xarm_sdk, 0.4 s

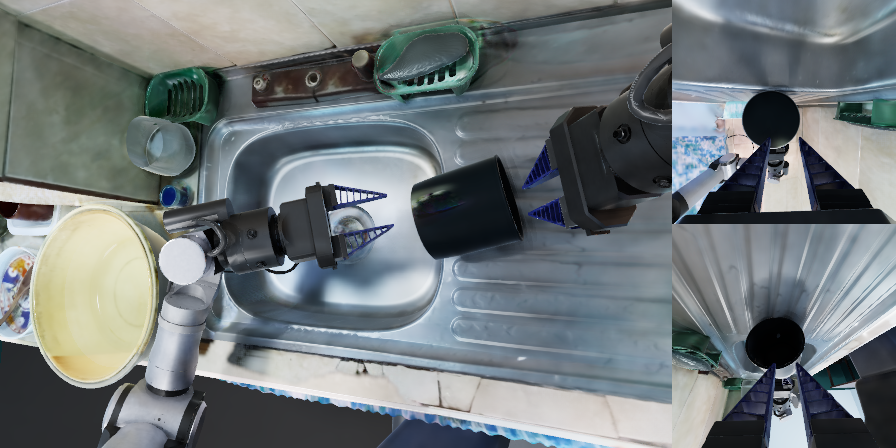R 387 -181 112, -13 50 -86, -98 -21 3, 30. L 378 19 62, 24 -90 -36, 96 27 -3, 43. Camera 306 -202 696, 8 42 -90, 4 -91 -42
right.set_servo_cartesian([386.9, -180.5, 112.0, 178.3, 31.0, -78.7])
right.set_gripper_position(248)
left.set_servo_cartesian([378.3, 19.2, 62.0, -175.4, 69.0, 109.8])
left.set_gripper_position(355)

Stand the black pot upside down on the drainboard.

right.set_servo_cartesian([400.9, -180.6, 128.9, 179.5, 26.4, -77.3])
right.set_gripper_position(250)
left.set_servo_cartesian([366.8, 14.0, 48.2, -180.2, 69.0, 103.5])
left.set_gripper_position(359)
